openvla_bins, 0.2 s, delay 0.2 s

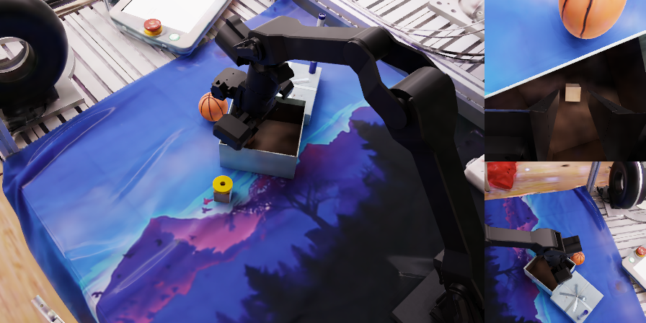R 13 -62 895, -15 51 85, 57 -65 50, 35. Camera 711, 1 -60 -80

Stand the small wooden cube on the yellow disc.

128 129 130 128 128 128 103
